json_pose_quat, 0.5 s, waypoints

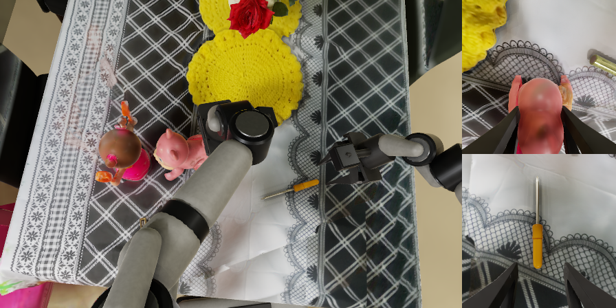R 509 -167 71, -12 63 -77, 98 18 -1, 42. L 593 64 85, -1 13 -99, -99 -15 -1, 37. Base. Camera 359 96 804, 28 -8 -96, -11 -99 5
{"right": {"position": [0.509, -0.167, 0.071], "rotation": [0.263, -0.603, -0.722, -0.214], "gripper": 0.042}, "left": {"position": [0.593, 0.064, 0.085], "rotation": [0.047, -0.756, 0.651, 0.047], "gripper": 0.037}, "base": [0.000, 0.000, 0.000]}

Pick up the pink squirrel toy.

{"right": {"position": [0.509, -0.167, 0.070], "rotation": [0.264, -0.606, -0.720, -0.212]}, "left": {"position": [0.567, 0.039, 0.123], "rotation": [0.048, -0.665, 0.745, 0.041], "gripper": 0.000}}
